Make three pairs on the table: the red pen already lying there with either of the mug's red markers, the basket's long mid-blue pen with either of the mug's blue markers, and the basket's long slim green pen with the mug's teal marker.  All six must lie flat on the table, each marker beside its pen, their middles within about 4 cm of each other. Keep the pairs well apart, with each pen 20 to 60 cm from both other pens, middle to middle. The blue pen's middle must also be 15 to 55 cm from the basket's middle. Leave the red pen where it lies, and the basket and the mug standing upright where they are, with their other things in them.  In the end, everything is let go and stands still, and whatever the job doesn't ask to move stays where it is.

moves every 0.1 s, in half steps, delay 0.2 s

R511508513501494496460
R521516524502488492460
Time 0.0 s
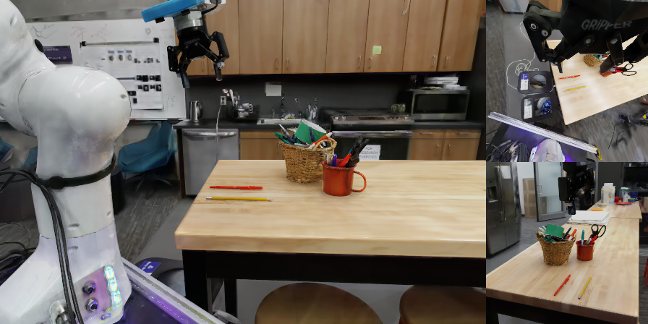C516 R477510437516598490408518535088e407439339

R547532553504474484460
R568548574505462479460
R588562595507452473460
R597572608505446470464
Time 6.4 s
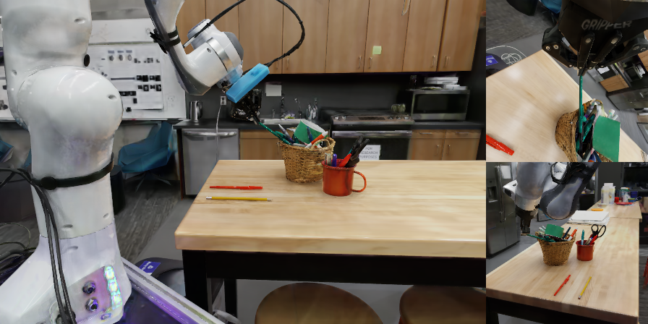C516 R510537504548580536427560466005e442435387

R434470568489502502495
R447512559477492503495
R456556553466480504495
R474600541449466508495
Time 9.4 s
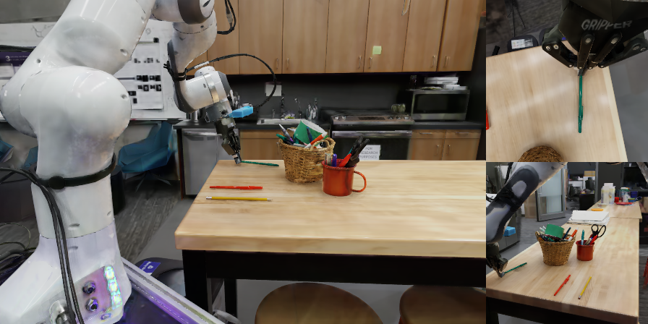C516 R496578520534594490470501405005e460460422

R499498496
R497498497
hold
hold
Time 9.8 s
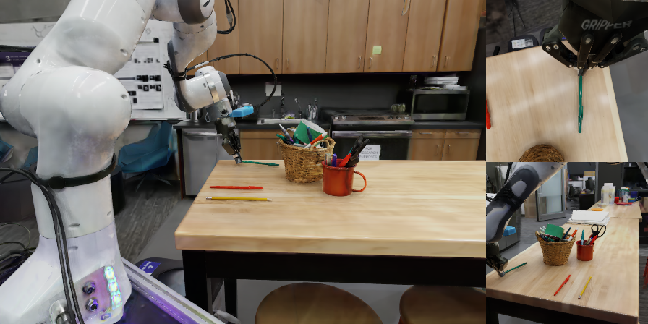C516 R496578519534593489470500405005e460460422

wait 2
R499498498500502500514
R499498498500502500508
R498498500500502500507
hold
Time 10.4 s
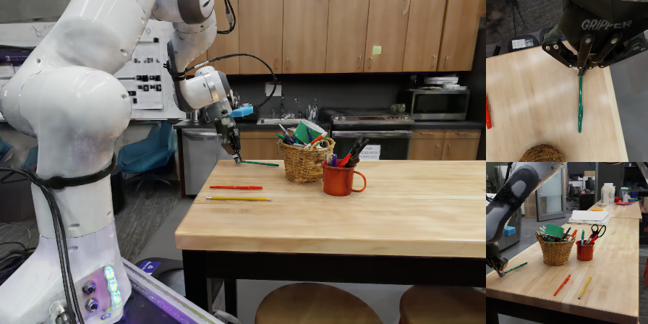C516 R496578519534593489469500405014e460460422

R496478501
R494458501
R495420495502504500500
R495386486502508500500
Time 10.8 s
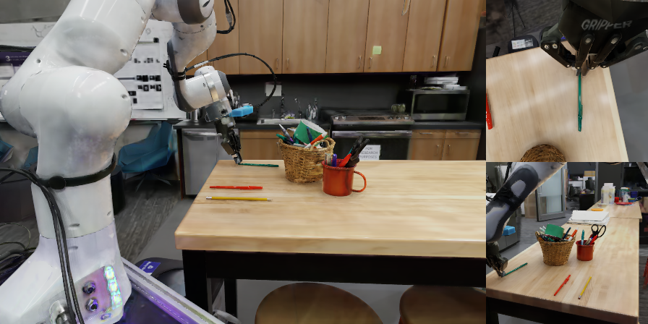C516 R496577519534593489468500405013e459459421

R519372449505526497517
R543370416507542496517
R568378383510558492514
R581390359513568491505
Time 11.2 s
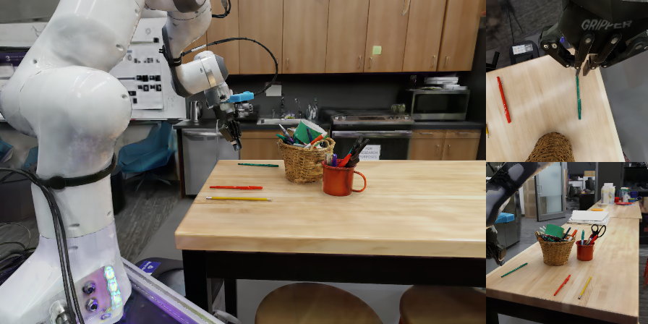C516 R497560517534593487458503409024e456453416

R584398348513572491500
R581400345513574491500
R576400346513574489500
R576400348513576489500
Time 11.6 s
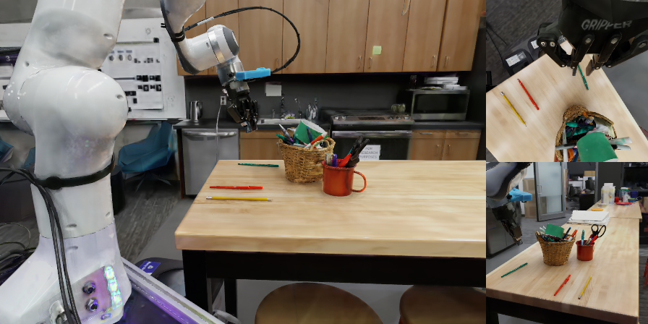C516 R511543499532593480429510431030e453444405

R588420357515580487500
R600442366515584487500
R617488390515586487500
R628526414515586489500
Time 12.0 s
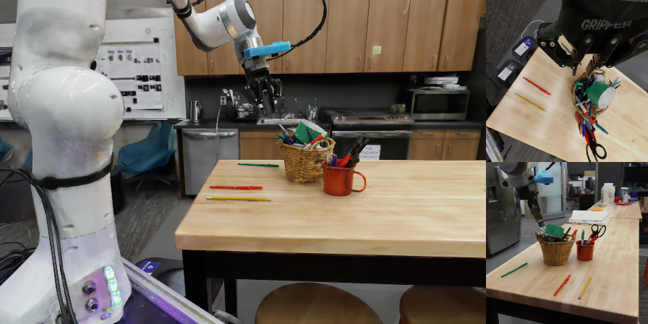C516 R525528480529592475408519466030e450439395

R613544443512570493500
R596546470510556494500
R561536494507534498500
R535522507504518499500
